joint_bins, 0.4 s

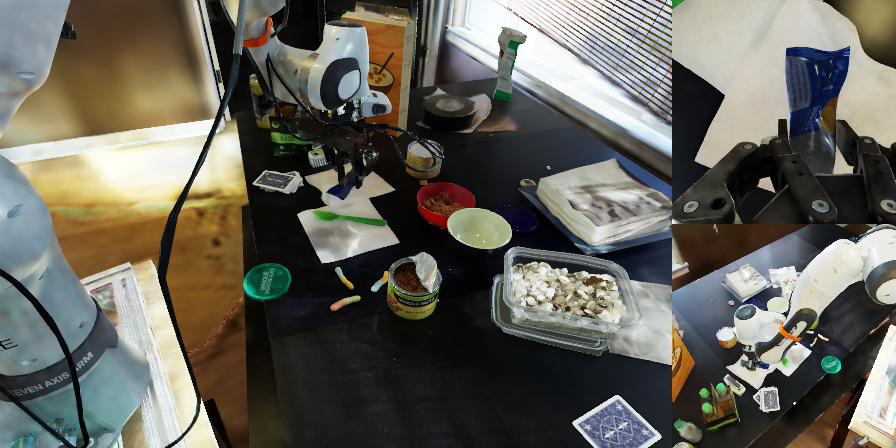R joints 23 41 1 -107 -3 149 3, 583 260 17, 2 0 -100, -41 91 -1, 44. Camera 148 -411 553, 39 66 -64, 85 -53 -3

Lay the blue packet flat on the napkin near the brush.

126 127 129 127 129 126 126 245
